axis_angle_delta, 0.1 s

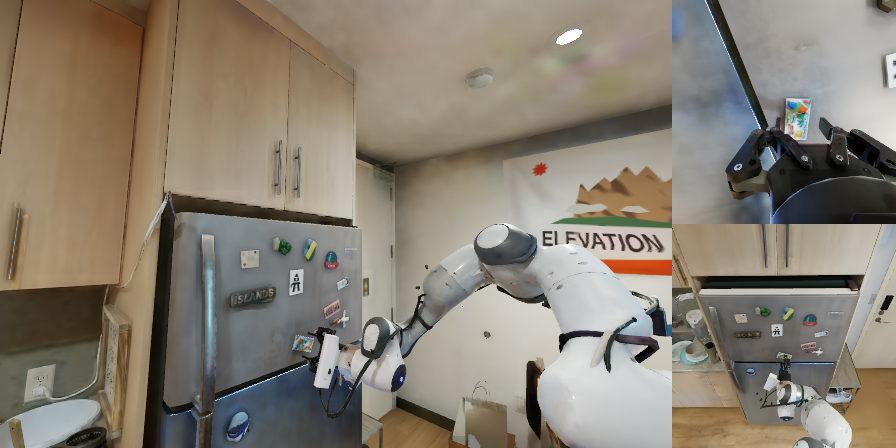R 777 -44 392, 99 11 1, 2 -30 95, 69. Camera 19 541 709, 73 -68 10, -68 -73 1

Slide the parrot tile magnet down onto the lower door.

position: 0.1 0.0 0.0; rotation: 0.93 -0.36 -0.01 0.3; gripper: 7.0
